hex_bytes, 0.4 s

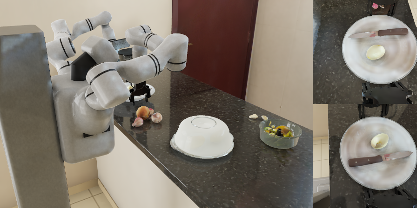R -73 487 1171, -4 94 33, 92 -9 38, 56. L -172 486 1373, 25 94 -23, -86 10 -51, 56. Camera 523, 0 40 92, 100 0 0

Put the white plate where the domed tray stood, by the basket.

7B67F18568057F77FF1EE7B880C8568008008001E3
